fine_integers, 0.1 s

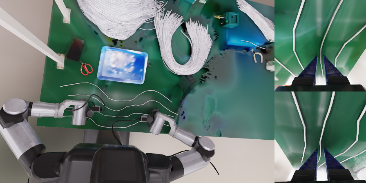R 194 -346 13, 4 -20 -98, 98 18 0, 22. L 203 183 12, 0 5 -100, -100 -4 0, 23. Camera 298 32 1126, 5 -19 -98, 10 -98 20
19406,-34568,1255,19052,22840,-1968,2219,20275,18303,1239,-22323,21536,562,2260

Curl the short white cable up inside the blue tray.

19292,-34484,966,19072,22882,-1969,2172,20275,18300,1239,-22334,21545,577,2174
